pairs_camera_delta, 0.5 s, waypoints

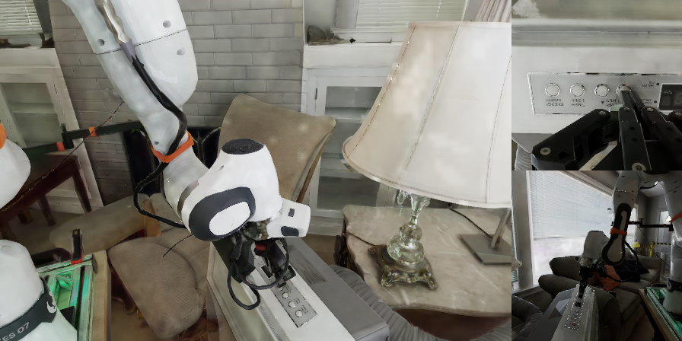R 54 243 656, 22 83 51, -45 -38 81, 0. Camera 793, -2 -89 -46

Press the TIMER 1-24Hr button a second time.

position x=+15 y=+15 z=-47 rotation rx=-0.8 ry=-0.3 rz=+0.4 grip=-1
